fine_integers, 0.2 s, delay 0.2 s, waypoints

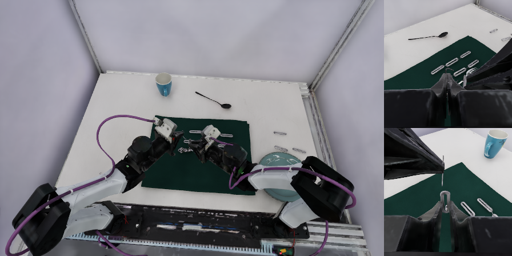R 269 23 159, 63 77 -9, 77 -63 1, 12. L 286 68 201, 77 -63 -9, -63 -77 0, 1. Camera -162 28 930, 55 0 -84, 1 -100 1
26904,2340,15853,-17816,-8584,-16359,1210,28613,6817,20101,19135,-6842,17514,77

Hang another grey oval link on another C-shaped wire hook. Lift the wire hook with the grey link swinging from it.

27269,2607,17570,-17267,-8139,-16785,518,28818,6420,21901,18437,-6590,18002,0
